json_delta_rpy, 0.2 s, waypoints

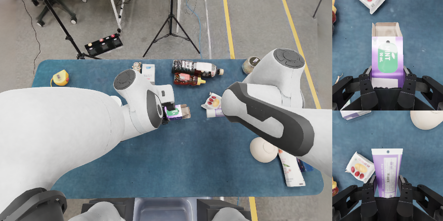R 432 -246 173, 0 3 -100, -100 -9 0, 40. L 431 20 109, 7 -34 -94, -98 -17 -1, 51. Camera 159 12 831, 37 1 -93, 4 -100 1

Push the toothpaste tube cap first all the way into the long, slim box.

{"right": {"position": {"x": -1.2, "y": 13.2, "z": -2.0}, "rotation": {"roll": -0.1, "pitch": 0.1, "yaw": -1.0}, "grip": 0.00}, "left": {"position": {"x": -11.4, "y": -16.4, "z": 11.8}, "rotation": {"roll": -0.3, "pitch": 0.7, "yaw": -2.5}, "grip": 0.13}}
